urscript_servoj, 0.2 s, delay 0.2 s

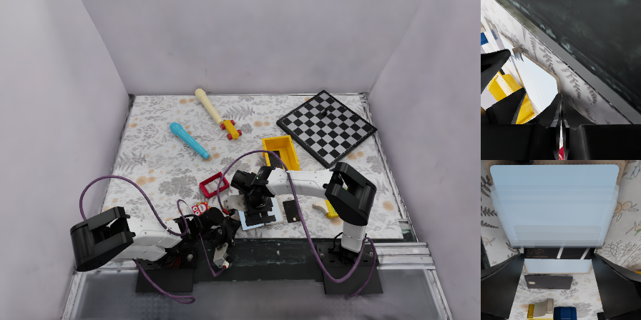R joints 62 107 69 -48 -4 -40, 161 -29 26, -2 9 -100, 98 21 0, 84. L joints -65 65 4 17 13 102, 111 63 11, 11 -73 -67, -9 66 -74, 0. Camera -195 54 953, 53 0 -85, -1 -100 -1
servoj([1.0775, 1.8621, 1.2101, -0.8458, -0.0679, -0.6980]) # right
rq_move(21) # right
servoj([-1.1262, 1.1265, 0.0740, 0.2968, 0.2270, 1.7846]) # left
rq_move(255) # left

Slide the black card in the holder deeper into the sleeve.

servoj([1.0882, 1.8735, 1.2063, -0.8452, -0.0658, -0.6902]) # right
rq_move(35) # right
servoj([-1.1249, 1.1317, 0.0749, 0.2911, 0.2301, 1.7857]) # left
